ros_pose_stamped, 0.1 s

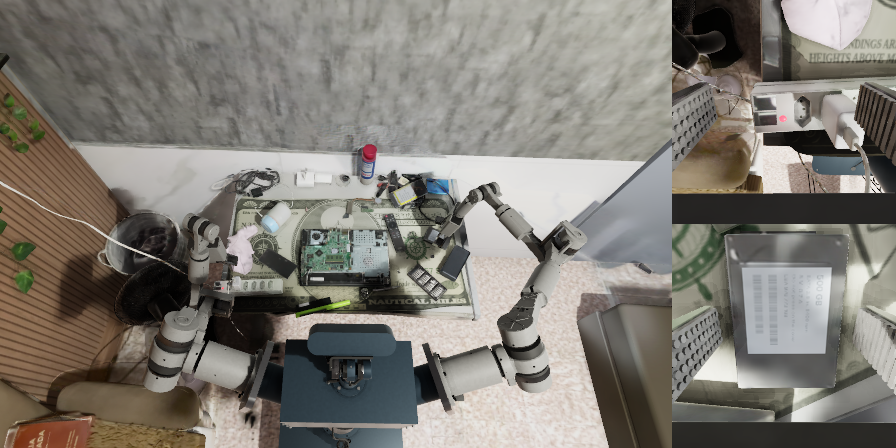R 565 -380 20, 7 12 -99, 89 -46 1, 79. L 369 442 111, -1 0 -100, 4 -100 0, 81. Camera -162 29 1341, 51 0 -86, 2 -100 1
right_pose: {position: {x: 0.5648, y: -0.3797, z: 0.0199}, orientation: {x: -0.851, y: -0.521, z: -0.063, w: 0.033}}
right_gripper: {position: 0.0786}
left_pose: {position: {x: 0.3692, y: 0.4419, z: 0.1112}, orientation: {x: -1.000, y: -0.018, z: 0.005, w: 0.001}}
left_gripper: {position: 0.0806}

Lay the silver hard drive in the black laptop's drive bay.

right_pose: {position: {x: 0.5647, y: -0.3797, z: 0.0126}, orientation: {x: -0.850, y: -0.522, z: -0.060, w: 0.031}}
right_gripper: {position: 0.0806}
left_pose: {position: {x: 0.3694, y: 0.4420, z: 0.1114}, orientation: {x: -1.000, y: -0.018, z: 0.005, w: 0.001}}
